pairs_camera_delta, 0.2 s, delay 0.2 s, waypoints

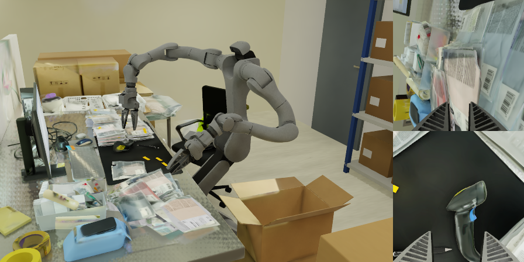R -404 -23 2103, -7 98 19, -92 -14 36, 64. L -116 174 1611, -73 65 -19, 41 65 65, 24. Base. Camera 841, 0 -94 -34

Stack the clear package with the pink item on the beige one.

R: position x=-1 y=-1 z=+0 rotation rx=+0.2 ry=+0.5 rz=-0.4 grip=+1 | L: position x=+0 y=+22 z=+3 rotation rx=-6.9 ry=-2.7 rz=+12.2 grip=+6 | base forward=-1 left=+0 turn_left=+0.0
